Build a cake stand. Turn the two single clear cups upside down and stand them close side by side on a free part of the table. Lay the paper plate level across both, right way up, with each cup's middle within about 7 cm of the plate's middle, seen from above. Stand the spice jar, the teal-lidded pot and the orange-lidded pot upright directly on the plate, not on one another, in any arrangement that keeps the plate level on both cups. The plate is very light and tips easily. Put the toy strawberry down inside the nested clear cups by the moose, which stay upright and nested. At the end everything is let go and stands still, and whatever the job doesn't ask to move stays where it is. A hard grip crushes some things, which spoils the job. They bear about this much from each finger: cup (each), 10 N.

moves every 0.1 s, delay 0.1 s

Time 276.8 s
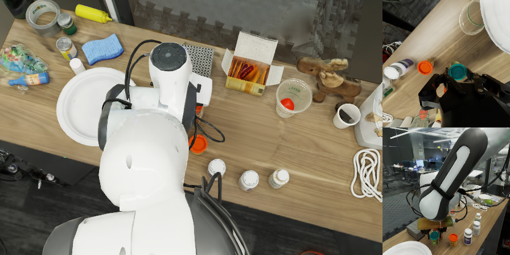C573 R487751339498600503443497582051e484614243

R478420494497500499490
R468442496497500498490
R462463499497501497490
R460479503497501496490
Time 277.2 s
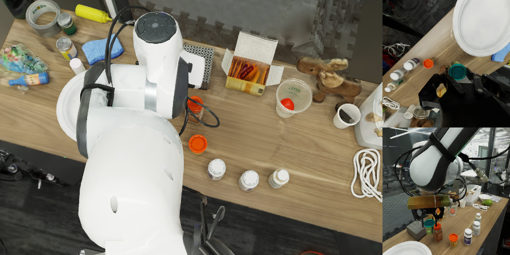C573 R477729338496600503442495581051e483605234

R472491505497502496490
R472494509497502496490
R470494513497502496490
R464494516497502496490
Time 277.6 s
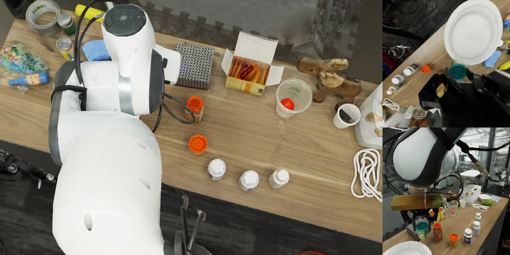C573 R466726338496600502442496581051e480604232

R470497515498502495490
R467498516498501495490
R465498516498501495490
R460497518498502496490
